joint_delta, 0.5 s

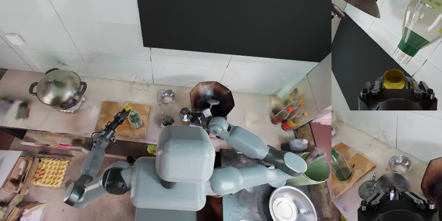R joints 20 12 -55 134 104 -39 26, 448 -117 301, 56 44 -70, 61 -79 -1, 16. L joints 80 -42 -31 -93 101 7 -49, 478 290 277, 75 -61 24, 64 57 -52, 47. Camera -96 8 1368, 47 2 -88, 5 -100 0

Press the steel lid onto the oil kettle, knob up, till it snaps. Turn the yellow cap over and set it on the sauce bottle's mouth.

R562572416489568509581484 L469486519529550554471456
